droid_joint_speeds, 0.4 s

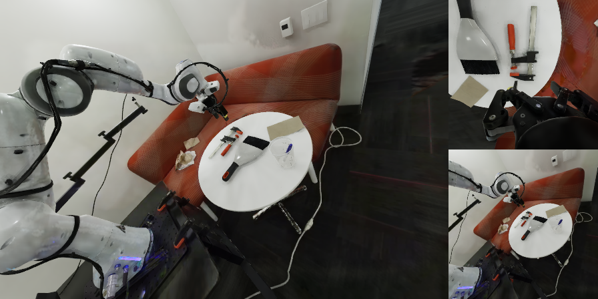R joints 9 49 6 -88 -9 138 18, 684 176 121, 2 -2 -100, -1 100 -2, 87. Camera 367 -524 574, 22 73 -64, 63 -61 -48

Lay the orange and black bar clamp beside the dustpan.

[-0.03, -0.01, 0.03, -0.01, -0.03, 0.01, 0.01, 0.00]
